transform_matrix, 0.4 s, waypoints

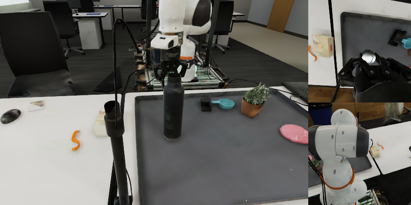R 444 -177 169, -2 1 -100, -11 99 1, 51. Camera 1132 -304 507, -85 8 -52, 9 100 0
matrix: -0.994 -0.108 -0.019 0.444 -0.108 0.994 0.007 -0.177 0.018 0.009 -1.000 0.169; gripper: 0.051

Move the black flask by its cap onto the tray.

matrix: -0.980 0.197 0.000 0.414 0.197 0.980 0.000 -0.175 0.000 0.000 -1.000 0.048; gripper: 0.012
